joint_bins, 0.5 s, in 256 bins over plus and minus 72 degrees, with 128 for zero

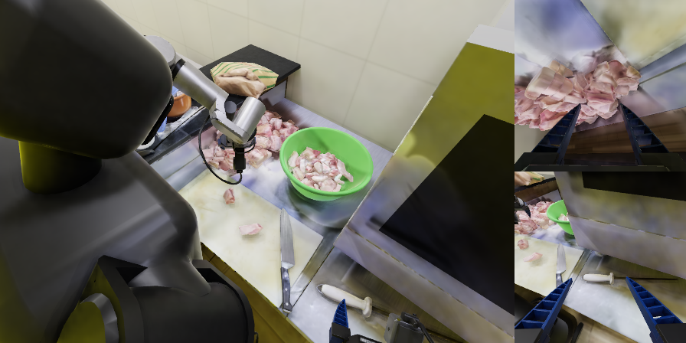R joints 47 -38 -48 -125 74 -58 34, 245 -406 206, 75 33 -58, 41 -91 0, 102. L joints -97 40 -107 -83 -106 -78 -34, 461 224 101, 22 48 -85, -81 58 12, 74. Camera 31 -287 762, 47 42 -78, 68 -73 1

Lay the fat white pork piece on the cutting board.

128 128 128 128 128 128 128 255 136 128 132 133 121 129 131 183
